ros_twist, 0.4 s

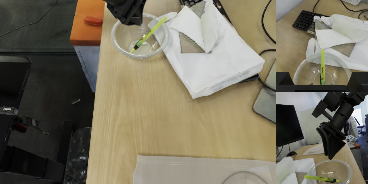R 476 194 141, 66 35 -66, 46 -89 0, 36. Camera 451 -234 542, 4 45 -89, 100 -7 0

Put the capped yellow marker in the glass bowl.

twist: {linear: {x: -0.001, y: -0.002, z: 0.006}, angular: {x: 0.00, y: 0.00, z: 0.00}}
gripper: {position: 0.036}
